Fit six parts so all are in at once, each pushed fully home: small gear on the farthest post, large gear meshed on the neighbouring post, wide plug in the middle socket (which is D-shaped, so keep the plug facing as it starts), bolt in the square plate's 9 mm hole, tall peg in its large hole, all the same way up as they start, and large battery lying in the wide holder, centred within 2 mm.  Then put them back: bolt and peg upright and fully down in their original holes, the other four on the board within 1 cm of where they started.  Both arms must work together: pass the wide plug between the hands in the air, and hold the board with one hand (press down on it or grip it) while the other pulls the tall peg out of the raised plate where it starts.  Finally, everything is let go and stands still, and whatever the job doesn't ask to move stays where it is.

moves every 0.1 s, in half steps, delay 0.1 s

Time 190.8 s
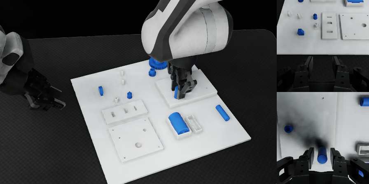C546 R529666408500600498538498407029e550522330 L453651387561576524536500407034e429511304

R500478496
R500462496
R500448496
R502438494
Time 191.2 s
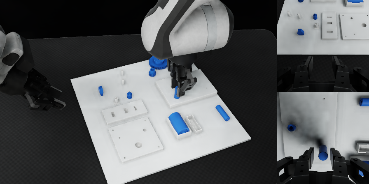C546 R528663409500600499538500407029e551521328 L453651387561576524536500407034e429511304

R502434494
R502434494
R502466468498500498540
R502496442498500498540
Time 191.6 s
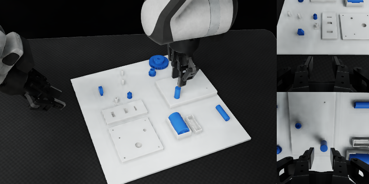C546 R528654409500600500538500407029e552517323 L453651387561576524536500407034e429511304

R502524418498500498540
R499538408498502498534
R498538412500502498521
R496532417502504498507
